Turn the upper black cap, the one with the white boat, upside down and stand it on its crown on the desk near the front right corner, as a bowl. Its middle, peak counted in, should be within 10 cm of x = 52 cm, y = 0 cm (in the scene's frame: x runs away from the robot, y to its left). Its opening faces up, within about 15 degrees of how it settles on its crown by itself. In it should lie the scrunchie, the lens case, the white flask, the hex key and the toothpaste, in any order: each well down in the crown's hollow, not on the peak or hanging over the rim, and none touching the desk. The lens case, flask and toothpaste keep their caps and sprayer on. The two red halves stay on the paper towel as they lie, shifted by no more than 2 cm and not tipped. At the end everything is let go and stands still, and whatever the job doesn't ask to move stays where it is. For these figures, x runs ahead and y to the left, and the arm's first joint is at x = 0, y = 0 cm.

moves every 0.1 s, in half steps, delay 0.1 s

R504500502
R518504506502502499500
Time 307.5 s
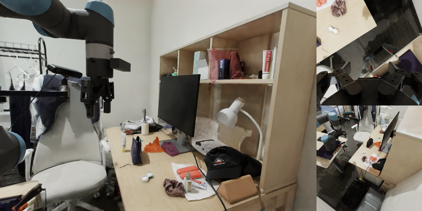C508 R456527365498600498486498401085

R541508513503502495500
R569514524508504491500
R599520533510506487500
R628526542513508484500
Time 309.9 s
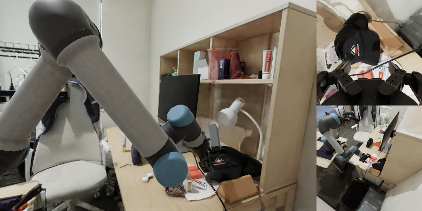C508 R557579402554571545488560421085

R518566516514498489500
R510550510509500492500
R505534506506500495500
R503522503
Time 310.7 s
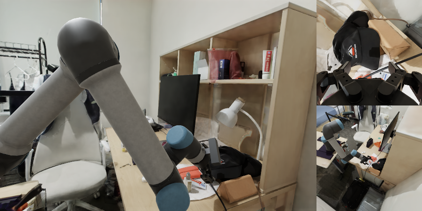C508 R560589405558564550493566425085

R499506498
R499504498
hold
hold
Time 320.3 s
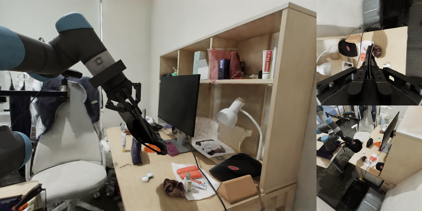C508 R483526371553582523421557479004

R467514494504504507496
R482508497
R492504499
hold
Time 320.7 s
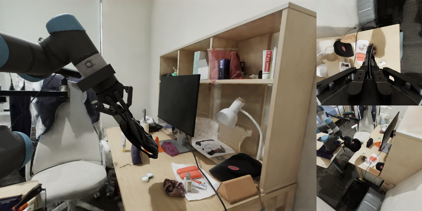C508 R477529370550583523418555482004

hold
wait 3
R504502499501502502496
R510508497501502507496
R520518496502504519496
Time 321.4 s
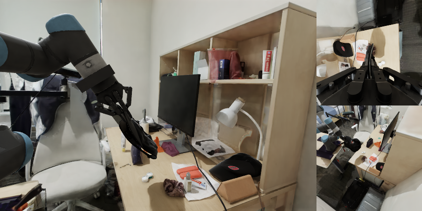C508 R477529370550584523418554482004

R532528495504508533496
R545542492505510547496
R554554490505514560496
R561568486507518575496
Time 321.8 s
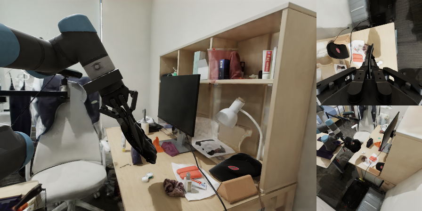C508 R480532369540589523411544485004

R566580482506520586496
R569592480506524596496
R569602477507526606496
R567610474506528611496
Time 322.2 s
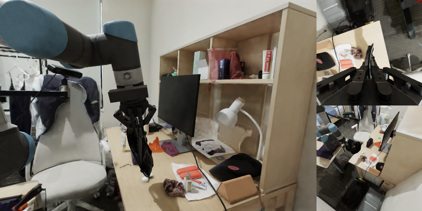C508 R487542367510597524401511494004

R562616472505528617496
R557620472504530621496
R551622471503530624496
R547622469501528624496
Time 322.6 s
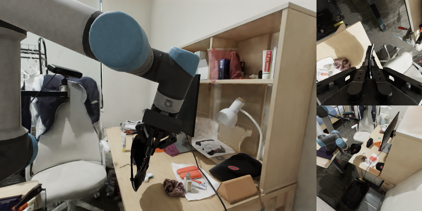C508 R494556364466590528407464505004

R543618470501528624496
R537616470501526621496
R534610472500524617496
R531606472499520612496
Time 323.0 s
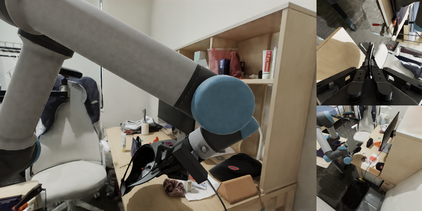C508 R499570360430562534438423514004

R528598474498518605496
R524590475498514595496
R521580478499512584496
R516570482499508571496
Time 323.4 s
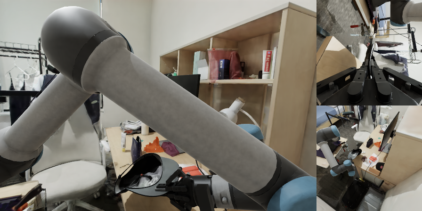C508 R502581357413527541479404518004

R514556486500506557496
R510542490500504541496
R508528494500502526496
R505518496500502516496
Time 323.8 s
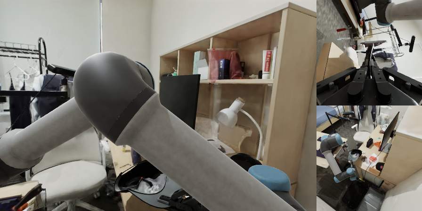C508 R504588355410504543505402519004

R503512497501500507496
R502508499
R502506499
R502504499
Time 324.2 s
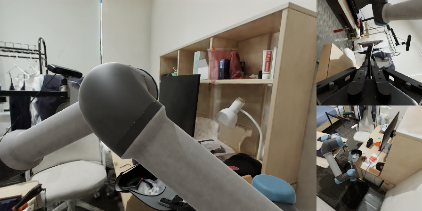C508 R504589355410500544509402519004

hold
hold
hold
hold
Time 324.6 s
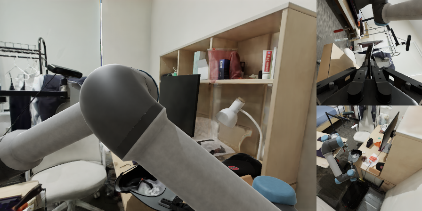C508 R505590355410500544509402518004

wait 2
R499524498498502501496
R493572495498506507496
R491598492498506507496
R491586492498506507496
R493564495498504504496
R495538497
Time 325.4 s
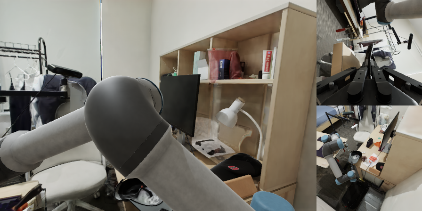C508 R504599354411498545512403519004

R497520500
R497510500
R497506500
hold
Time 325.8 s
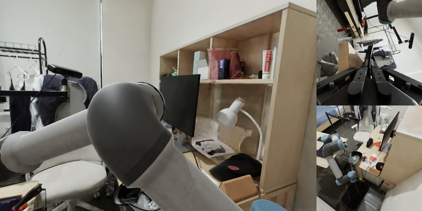C508 R504602354411498546512403519004

hold
hold
hold
R501502502
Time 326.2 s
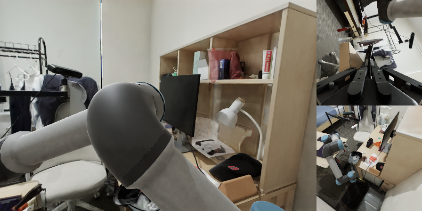C508 R503603354411497546513403519004

R501504502
R501506502
R503506500
R503506500500500500522
R503504500500500500522
R503502500500500500522
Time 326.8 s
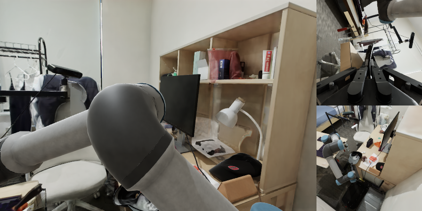C508 R503603354411497546513403519004

R503502500500500500522
R505502491500500500515
R509502482
R511500473
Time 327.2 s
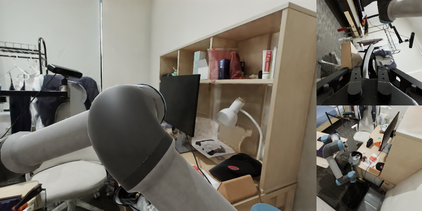C508 R503604354411497546513403519026

R515500465
R515498459
R516498456
R516498456
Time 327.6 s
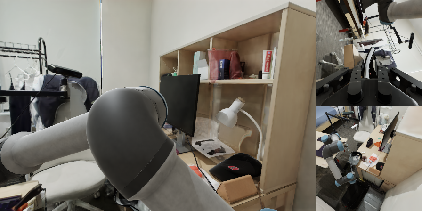C508 R505604350411497546513403519026

R515498459
R515498462
R513498466
R512498467
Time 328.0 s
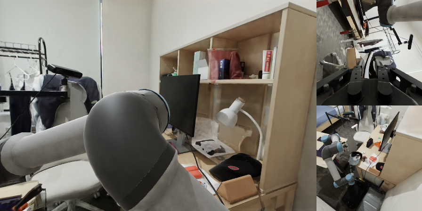C508 R507604345411497546513403519026

R510498471
R510498474
R506498479
R506486482
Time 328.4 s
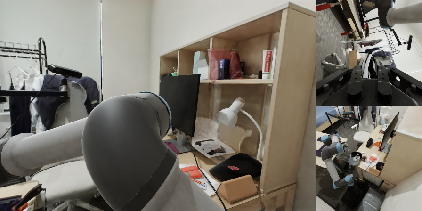C508 R508604342411497546513403519026

R506474485
R504464486
R504458486
R504462489
